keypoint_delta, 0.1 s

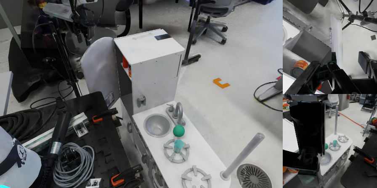R -256 412 722, -1 100 2, -88 -2 48, 43. Camera 874, 0 72 69, 100 0 0

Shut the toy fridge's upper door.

R499499495506499493498501498
